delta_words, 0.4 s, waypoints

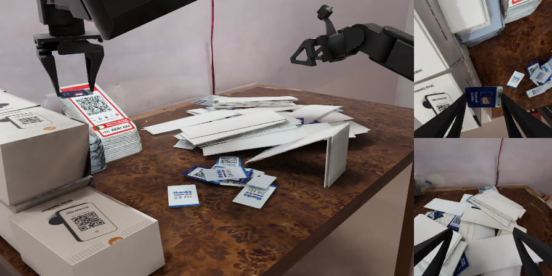R 263 166 1122, -64 39 67, 73 1 69, 99. L -232 152 710, 0 100 4, 89 -2 46, 54. Camera 358, 0 33 94, 100 1 0

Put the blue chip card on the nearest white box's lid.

R left 1 up 2 L left 83 up 18 near 61 ccw 3 tipleft 1 close 10
